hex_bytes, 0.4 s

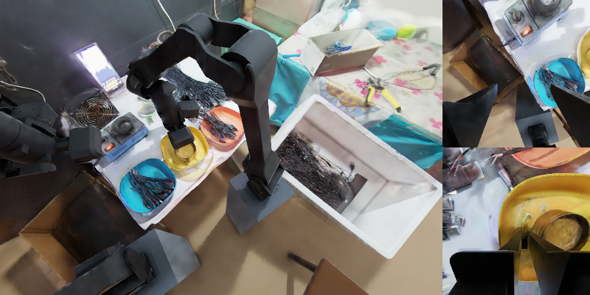R -138 486 317, 8 99 -12, 46 -14 -88, 6. L -325 345 160, -7 99 15, 96 3 27, 75. Camera 509, 0 87 50, 100 0 0

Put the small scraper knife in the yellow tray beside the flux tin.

7FA8007E1814801811C018008008008008008001B5
